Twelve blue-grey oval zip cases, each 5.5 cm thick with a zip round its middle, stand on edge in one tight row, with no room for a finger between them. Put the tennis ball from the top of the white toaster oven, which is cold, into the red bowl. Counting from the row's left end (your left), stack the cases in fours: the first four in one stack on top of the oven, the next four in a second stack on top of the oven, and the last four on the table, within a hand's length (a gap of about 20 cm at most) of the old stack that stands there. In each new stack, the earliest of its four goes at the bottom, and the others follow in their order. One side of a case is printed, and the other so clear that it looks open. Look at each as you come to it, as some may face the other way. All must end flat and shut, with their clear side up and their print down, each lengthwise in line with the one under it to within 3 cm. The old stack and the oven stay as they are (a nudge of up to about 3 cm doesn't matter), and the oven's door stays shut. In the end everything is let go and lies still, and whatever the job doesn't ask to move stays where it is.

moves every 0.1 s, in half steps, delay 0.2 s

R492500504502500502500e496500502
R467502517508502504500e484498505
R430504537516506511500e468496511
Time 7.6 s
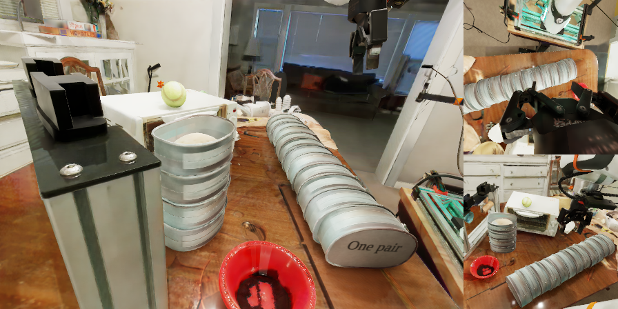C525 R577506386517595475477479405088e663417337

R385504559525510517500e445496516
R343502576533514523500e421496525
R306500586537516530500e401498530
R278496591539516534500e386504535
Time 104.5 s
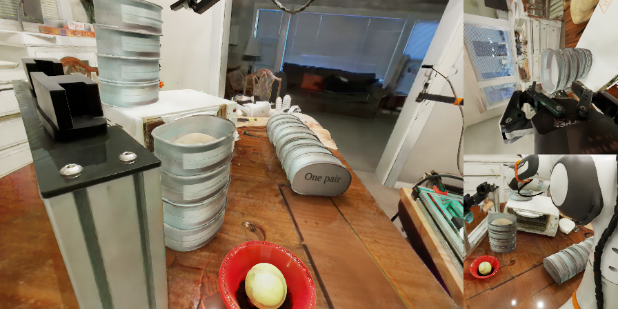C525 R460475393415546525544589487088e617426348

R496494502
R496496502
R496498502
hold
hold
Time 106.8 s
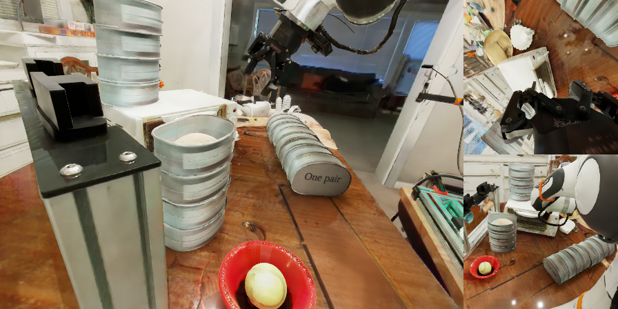C525 R522525403462591519546536418088e640418343

R750588446472556459500e602494446
R749582432474558459500e602498442
R699560442481546467500e586500451
R691554440485544469500e584502451
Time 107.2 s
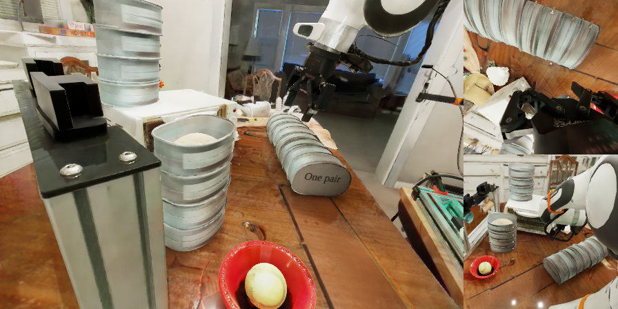C525 R554540397487599508525511404088e649417338

R668542443487540471500e578504455
R642532450489532476500e568506461
R601516466495522484500e555504468
R567502481498512490500
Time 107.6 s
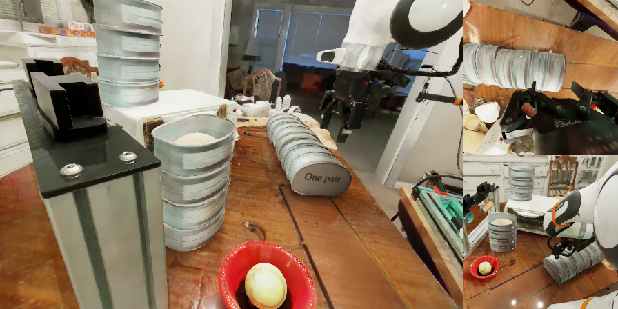C525 R576549390501600500507500400088e656417334

R546496490502508492500
R538496494502504494500
R536496493502504494500
R536498493502504494500
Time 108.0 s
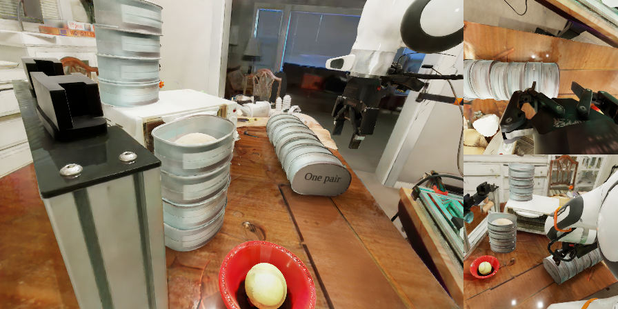C525 R579550388503600499503499400088e659417332

R530496495
R520496495
R510496496
R502498496
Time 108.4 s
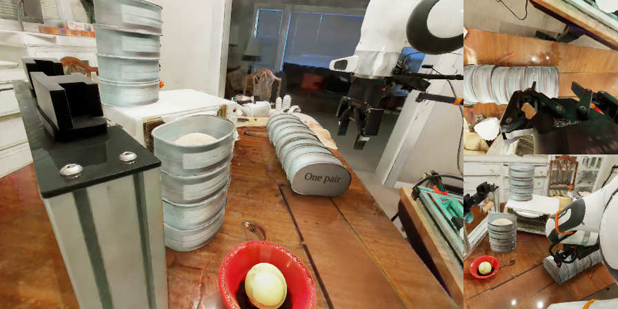C525 R584549388505600500501500400088e661417331

hold
R494502498
R494504500
R494504500
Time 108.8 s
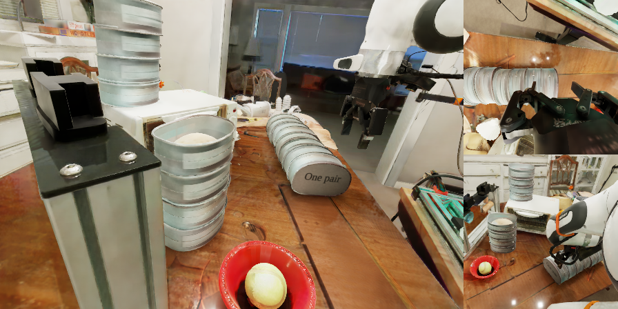C525 R584549387505600500501500400088e663417330

R496504502
R496504502
R496504502
R496502502
R496502504
R496500504
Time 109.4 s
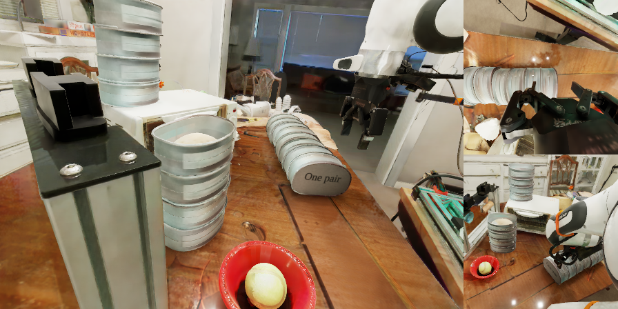C525 R584549387505600500501500400088e663417330

R494500504
R496498504
R496500502
hold
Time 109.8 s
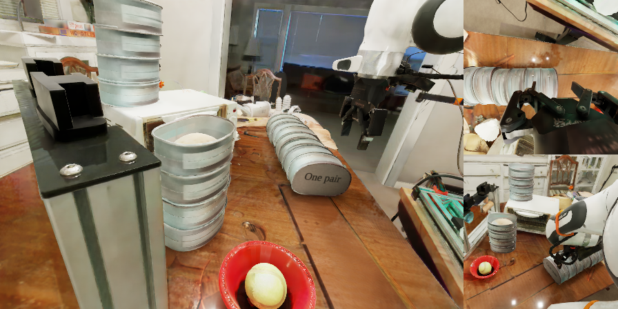C525 R584549387505600500501500400088e662417330

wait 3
R518522501500500498500
R538546504500498496500
R544556504
R558570504500498494500
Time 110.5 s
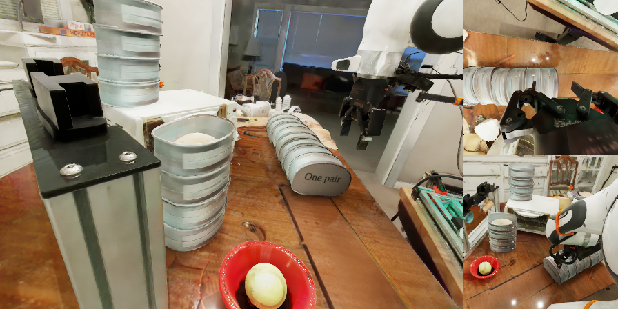C525 R585551387506600500501500400088e661417331

R564576507500498494500
R558568506500496494500
R542576506
R526584505
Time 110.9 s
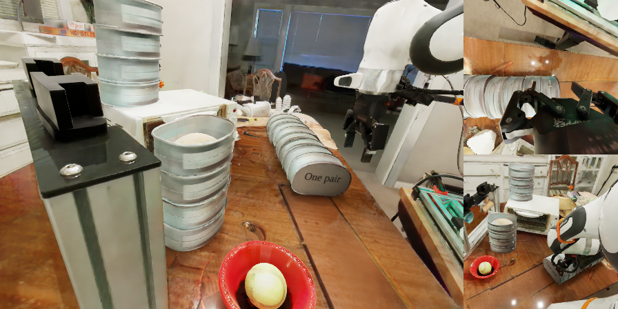C525 R592560387510600499501499400088e656417335

R516576505
R512568502
R480546503500500502500
R448526504502500506500
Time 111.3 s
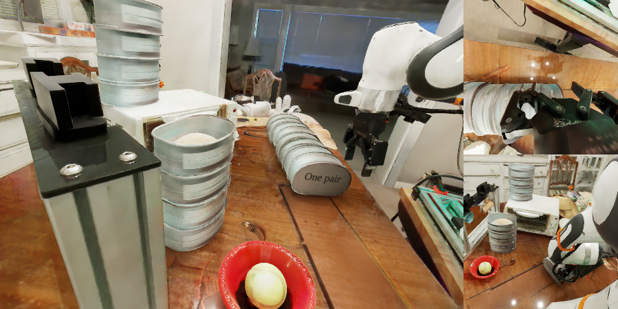C525 R594570387511599499502499400088e648417341

R430512503502500508500
R410506498502500510500
R400504494500500510500
R406506492498502510500
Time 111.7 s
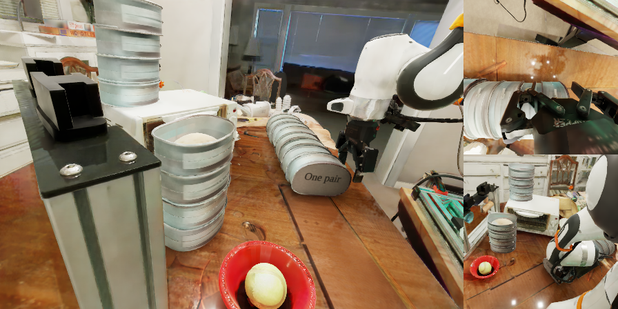C525 R587573388508600500503500400088e641418345

R404506492498502510500
R402508492498502512500
R408508492498502510500
R442482490498502508500
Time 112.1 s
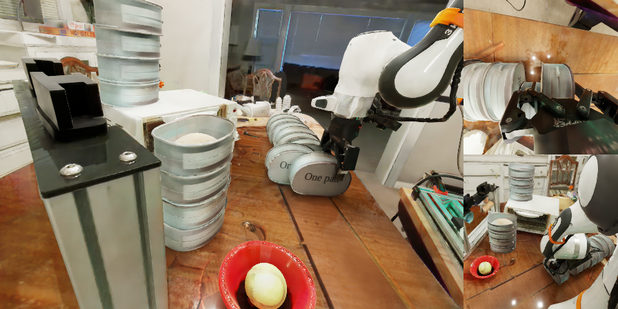C525 R574573388503600500503500400088e636419347

R474456489
R500454490
R515458487
R517468487498502500460
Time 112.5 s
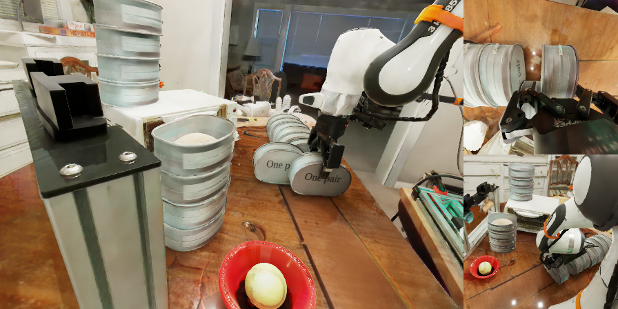C525 R567571388500600501503501400088e633420348

R519478485498502500460
R519484485498502500460
R519488485498502500460
R519488485498502500460
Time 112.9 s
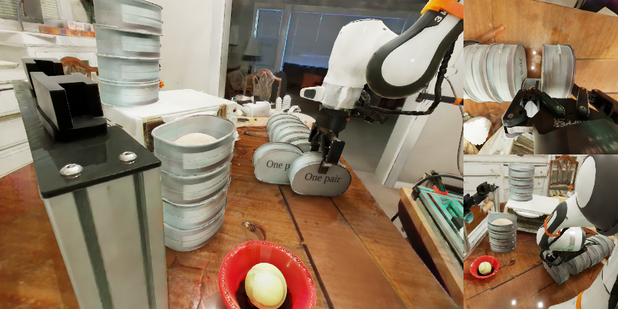C525 R566569388500600501503501400066e636419347

R517488485498502500460
R515490487498500500460
R510490490498500500460
R506492496
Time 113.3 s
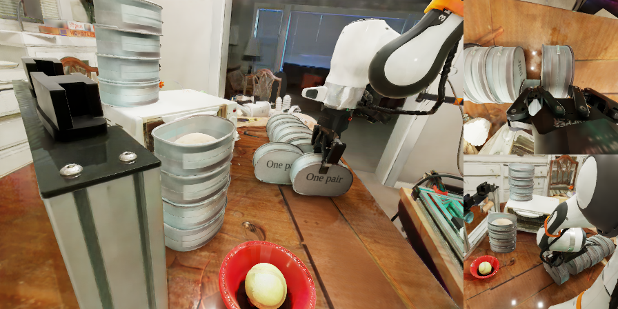C525 R568568387500600500502500400056e637419346

R502496502
hold
R498504504
R488464492
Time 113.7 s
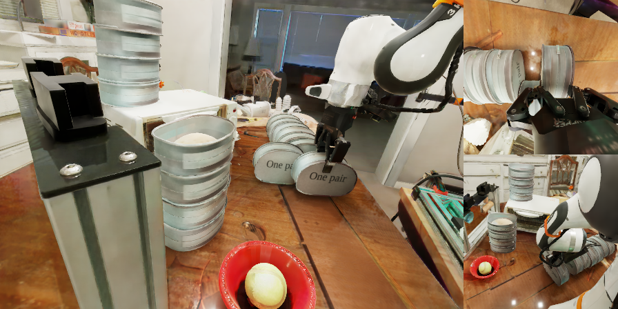C525 R569567386500600500501500400056e639418344

R479424481
R458386488
R440362500
R450392504
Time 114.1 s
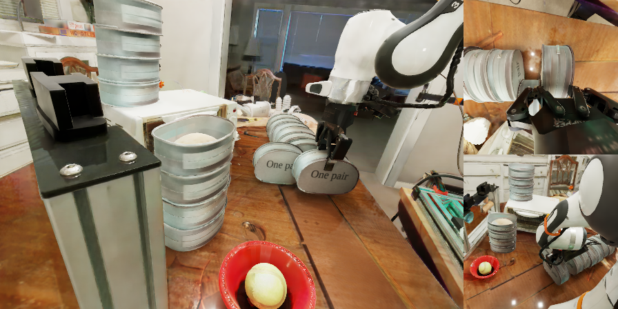C525 R568561385501600499503499400056e643418341

R466436503
R482478499
R488502498
R488506498
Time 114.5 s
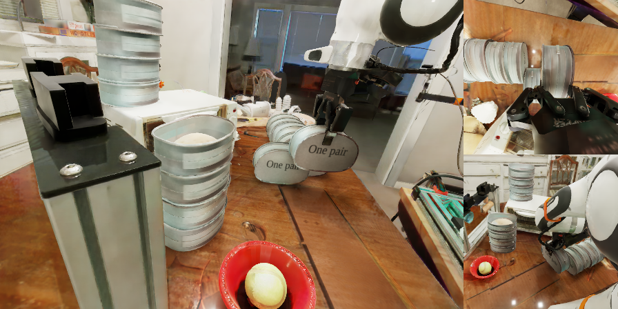C525 R563547386499600500504500400056e650417336

R488506498
R488506498
R488504500
R490502504
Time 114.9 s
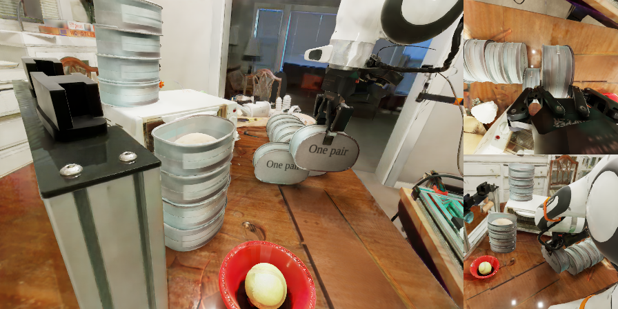C525 R563547385500600500503500400056e650417336

R494500506
R498500506
R502500506
R504500502
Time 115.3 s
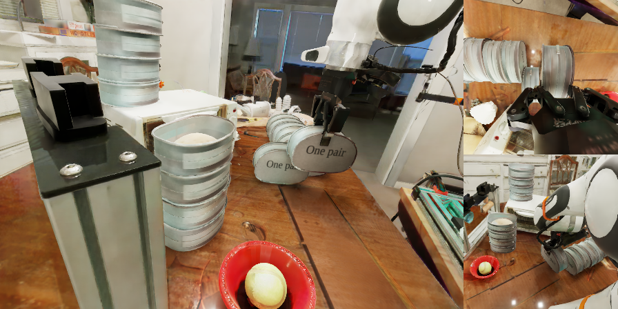C525 R561547385500600499502499400056e649417337

R504498502
hold
hold
hold
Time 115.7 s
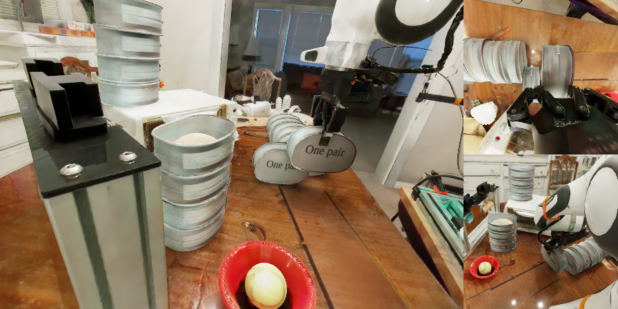C525 R561548385500600499502499400056e648417338

hold
hold
hold
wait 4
R480464509
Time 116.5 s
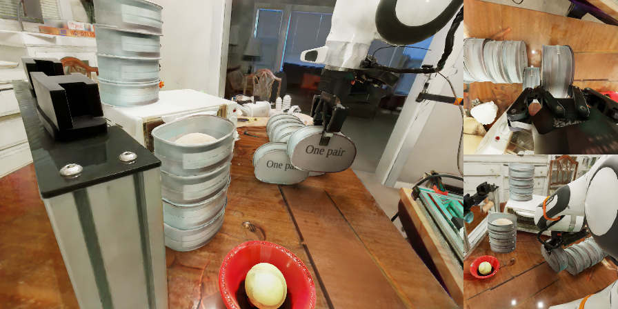C525 R561547385500600500502500400056e648417337

R455428518
R429402531504486508490
R412388540509472516490
R404394546513466521490
R404402550513466521490
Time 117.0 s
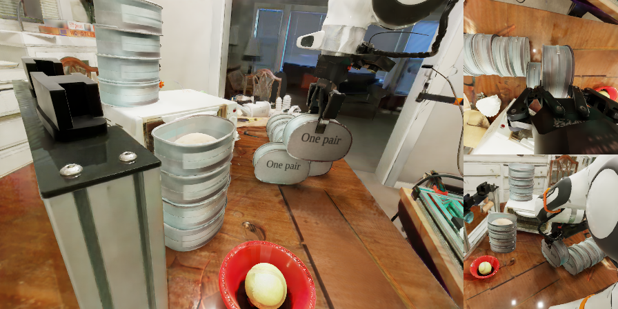C525 R554536389497600502507502400056e650417337

R400412554515468521490
R396418558515470521490
R398436556517470521490
R398452556519470521490
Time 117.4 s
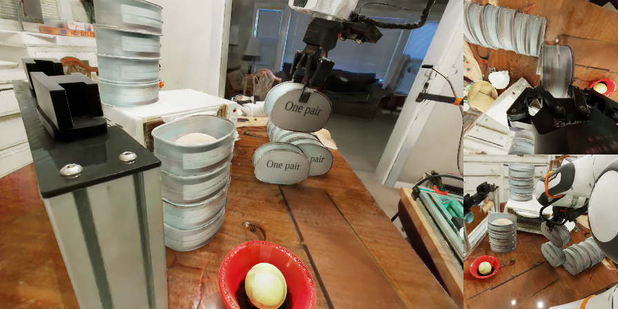C525 R541520396485599508521511403056e650417337

R398466554521470521490
R400474554521470521490
R398478554521470521490
R398478556523472521490
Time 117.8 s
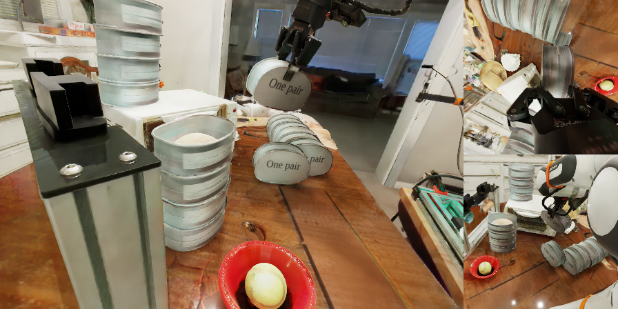C525 R530511403474595515532523408056e648417339

R396482558525472521490
R394484558525472521490
R392490558527472521490
R392494558527474521490
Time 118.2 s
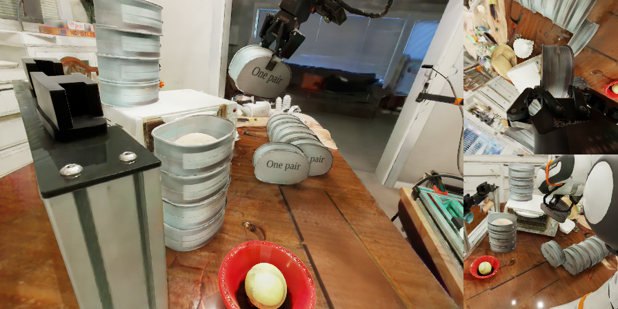C525 R518506410462590521541537416056e643418342

R390500558527474521490
R390504558529474519490
R387510559529474519490
R387512559531476519490
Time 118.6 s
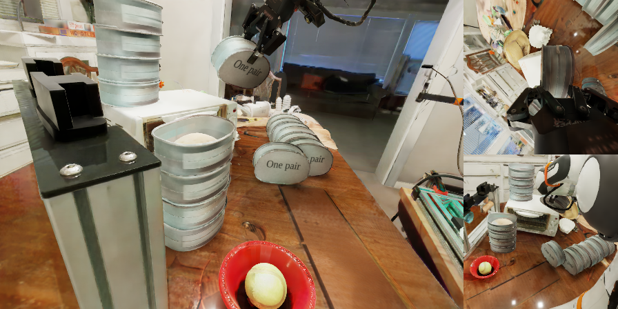C525 R506503417451583527546551428056e636419346

R387520559531478519490
R388524557531478519490
R390532558533478517490
R390536558533478517490
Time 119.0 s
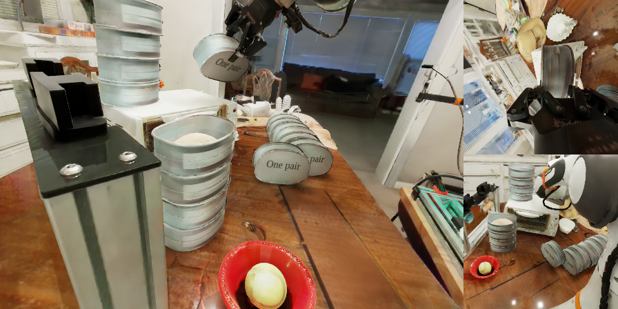C525 R493503424441574533549565442056e626423351

R392542556535480517490
R394546556535480519490
R396550556535482519490
R398556556537482520490
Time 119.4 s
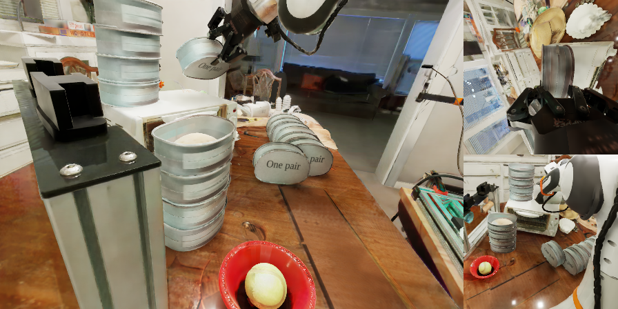C525 R480507430433564537550576458056e615430357

R420564545527488515490
R443574530518492511490
R463566519510496506490
R475550513506498506490
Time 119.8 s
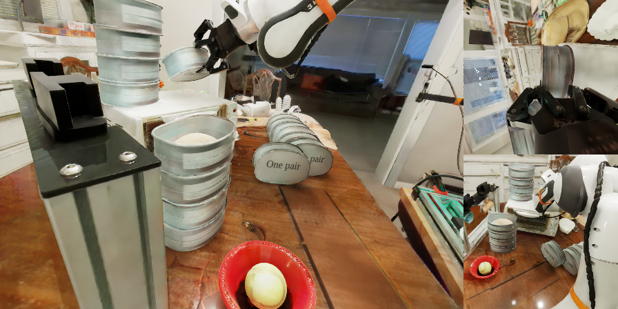C525 R471515435427555540548583472056e605438363

R482530511506498506490
R486520509506500506490
R488514509504500506533
R490512508504500506533
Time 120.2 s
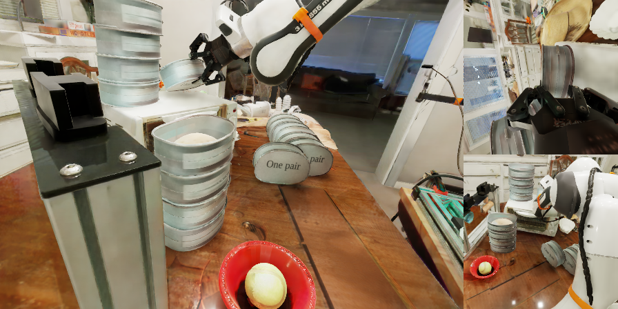C525 R469520436427555540548584474056e601442364

R490512508502500506533
R492512510502500506525
R492512508502500506516
R492514508502500506506
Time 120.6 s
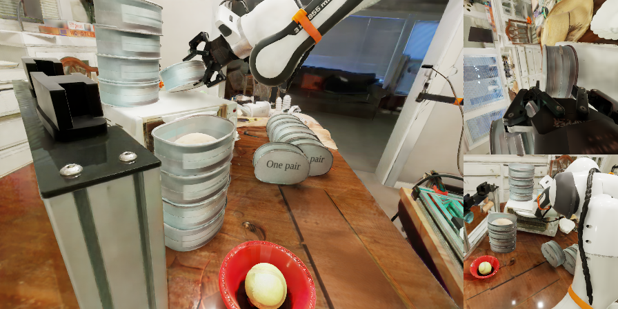C525 R469520436427554541548584474082e600443364

R494514508
R494512508
R496506508
R498498504
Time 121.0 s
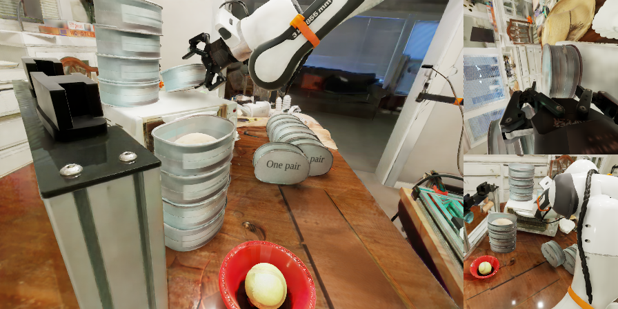C525 R468522436425552541546585475088e599444365

R498494500
R500494496
R502496494
R521510485
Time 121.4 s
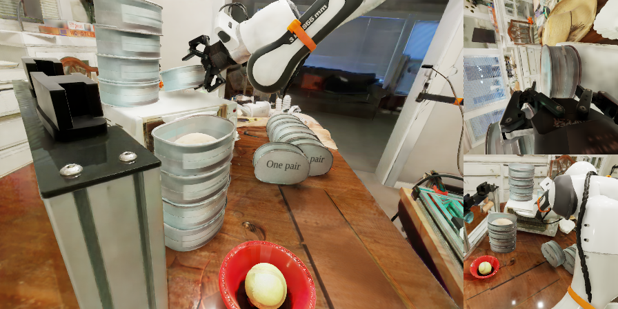C525 R467522437425552541545586475088e598445366

R541522478
R566522465
R582518455
R576508459
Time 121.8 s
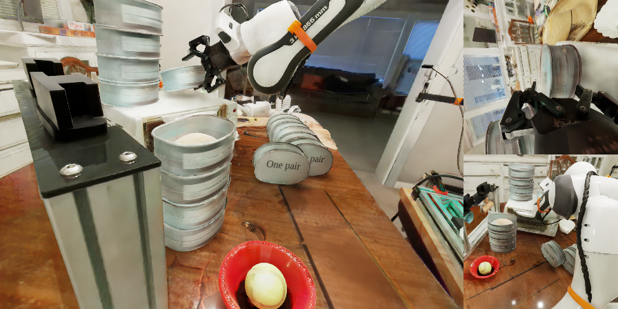C525 R469524436424551541544586475088e599444365

R586464455
R594426450
R582430457
R568450465498502494500
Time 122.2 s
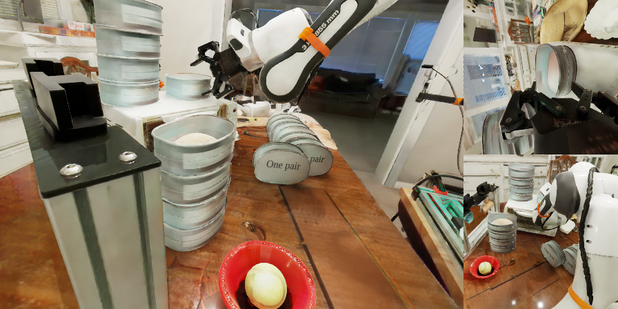C525 R476523432424550541544587476088e603440363

R553482476498502492500
R541506484496502492500
R530514489496502492500
R526514493496504492500
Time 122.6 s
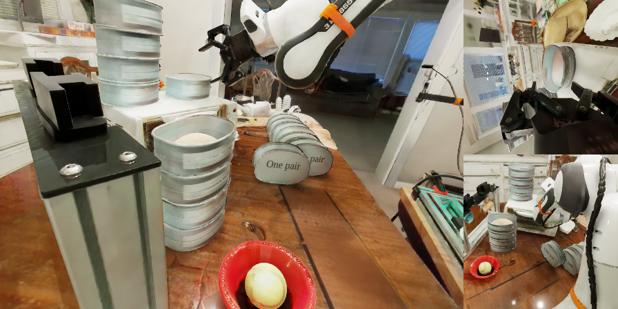C525 R481515428423549541543587477088e609434360

R520506495498502494500
R514498495
R508494494
R504496498
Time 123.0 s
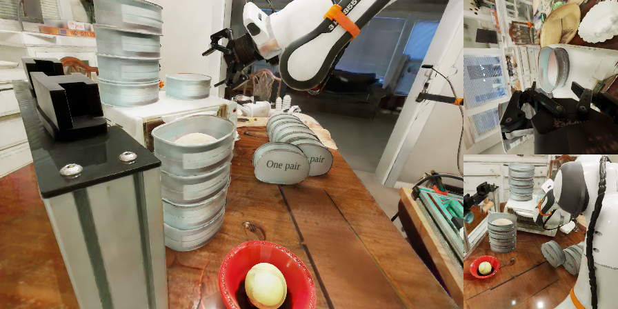C525 R484517427425551541545586475088e610433359

hold
hold
R496504502
R496504502
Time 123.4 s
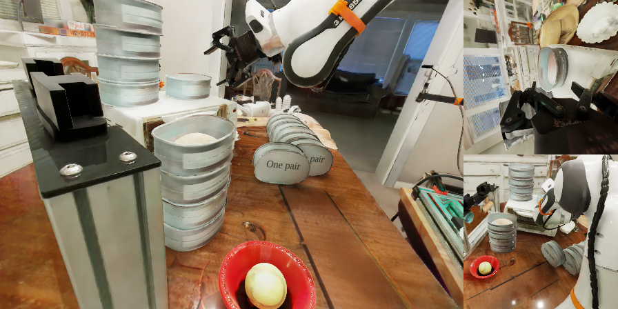C525 R485516427425552541546585475088e611432358

R494502502
R494502502
R494502502
R494502502
R494502502
R520506493486506495500
R545510482474514491500
R569516473463520486500
R588512462457524484500
R598514454455526484500
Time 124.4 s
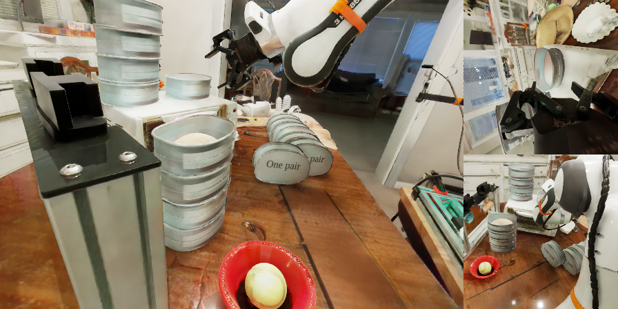C525 R488520427429558540548581467088e613430357

R602516452455528484500
R602522452457530482500
R600528452459530482500
R598530454459532482500
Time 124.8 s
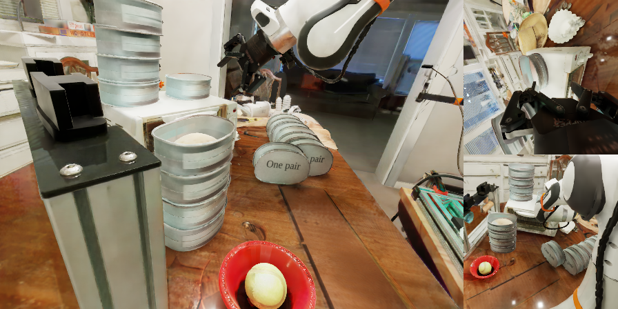C525 R499524422440572534550567445088e621425354

R596532454461534482500
R594534456463536480500
R592534458463536480500
R592534462467538479500
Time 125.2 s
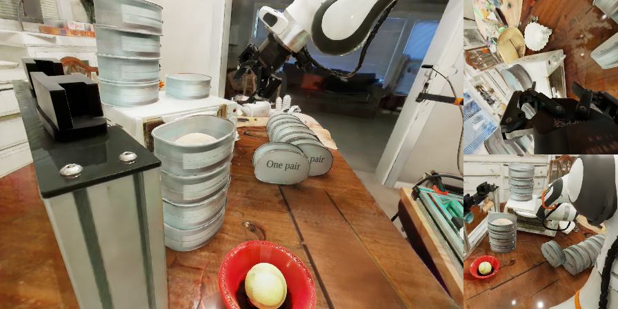C525 R511530416453584527546549426088e627422351

R591534466467538479500
R589534470469540479500
R589536472471540477500
R587536472473542477500
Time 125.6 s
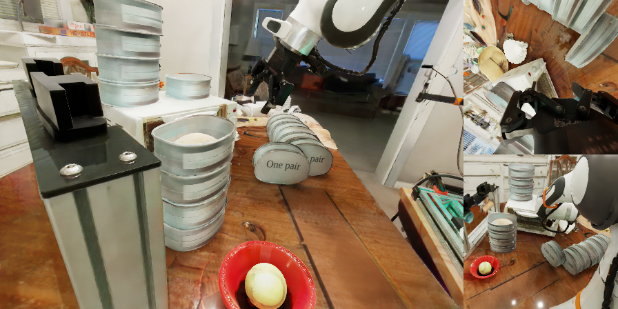C525 R523537410468593518537530412088e631421349

R585538471475542475500
R581534473479540477500
R573530477483536479500
R563524483487532481500
